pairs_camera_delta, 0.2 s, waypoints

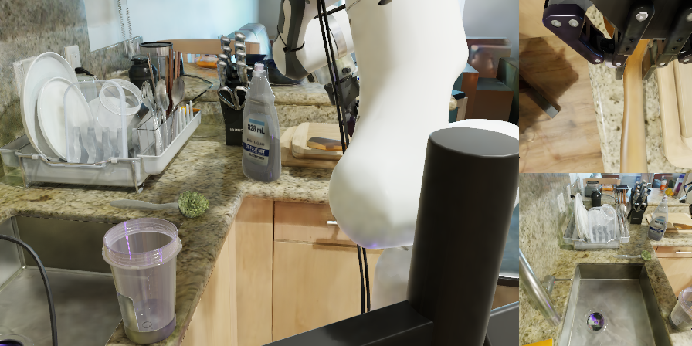R 246 -70 1160, 41 86 31, 30 -44 84, 28. Camera 644, 0 -92 -39

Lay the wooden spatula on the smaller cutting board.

position x=+9 y=-12 z=+48 rotation rx=-0.6 ry=-3.3 rz=+0.0 grip=-28
